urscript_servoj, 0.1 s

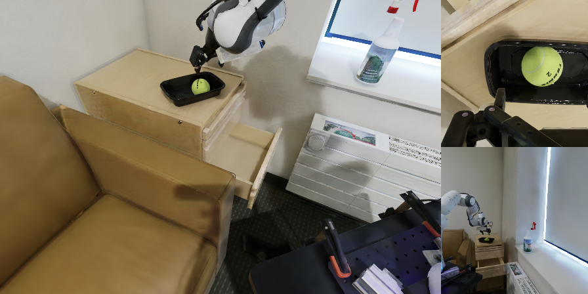R joints 6 48 10 -92 -20 163 11, 767 206 126, 41 10 -91, -27 96 -2, 89. Camera 59 421 483, 67 -26 -70, -32 -95 5
servoj([0.1024, 0.8293, 0.1683, -1.5996, -0.3472, 2.8469, 0.1968])
rq_move(0)

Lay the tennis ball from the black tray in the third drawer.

servoj([0.1080, 0.8571, 0.1798, -1.5412, -0.3342, 2.7960, 0.1953])
